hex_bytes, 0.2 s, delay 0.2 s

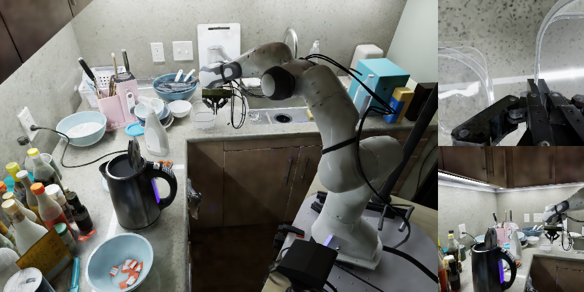R -19 772 1253, -1 100 8, -100 -1 1, 6. Camera 984, 0 62 78, 100 0 0

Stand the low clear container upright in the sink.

8008008007FE80C806FFE
